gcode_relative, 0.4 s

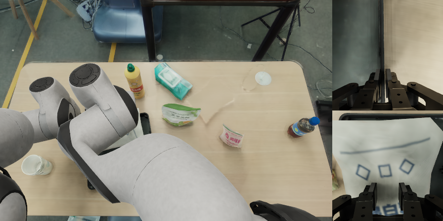R 459 170 177, -5 1 -100, -96 -27 4, 26. L 462 339 42, -17 -5 -98, -27 96 0, 6. Camera 246 -32 893, 38 5 -93, 8 -100 -2

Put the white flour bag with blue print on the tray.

T1 G91 G1 X-0.5 Y-0.3 Z-46.5 A-0.1 B-0.3 C0.2 S0.4
T2 G91 G1 X0.0 Y0.0 Z0.0 A0.0 B0.0 C0.0 S0.2
